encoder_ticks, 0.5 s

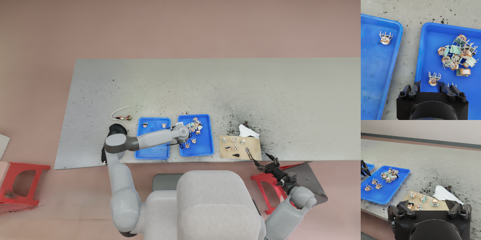R joints 84 -75 -85 115 4 -29 -79, 294 -455 236, 76 30 -57, 36 -93 -1, 89. L joints -5 -67 68 -88 -140 6 -66, 478 -2 75, 28 -6 -96, 17 -98 11, 39. Camera 58 30 1336, 40 -1 -92, -1 -100 0
3003,1200,1078,3361,2094,1715,1147,89,1986,1289,2823,1045,455,2111,1297,39

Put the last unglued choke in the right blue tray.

3003,1200,1078,3361,2094,1715,1147,89,1952,1379,2810,1135,504,2353,1377,40
